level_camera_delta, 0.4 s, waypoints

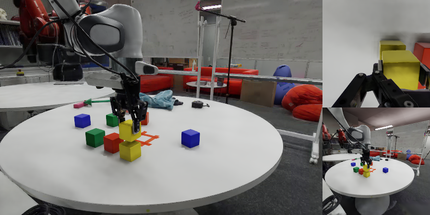R -100 226 578, -1 100 -2, -82 0 57, 51. Camera 322, 0 26 96, 100 0 0

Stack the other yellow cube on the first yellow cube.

R502504498502500499460
